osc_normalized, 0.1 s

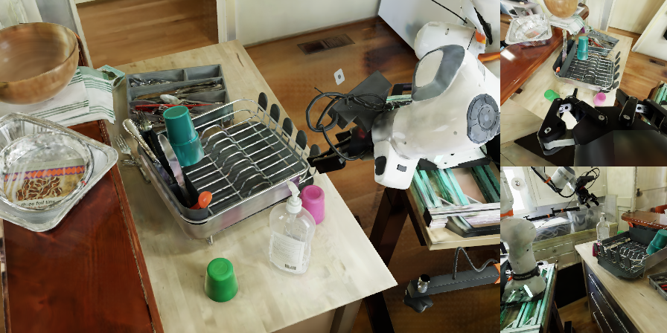R 425 308 322, 48 -54 -69, -76 -66 -1, 84. Camera 644 981 1035, -7 -67 -74, -99 11 0

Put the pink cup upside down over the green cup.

[-0.063, -0.034, -0.021, -0.008, -0.013, 0.007, -1.00]
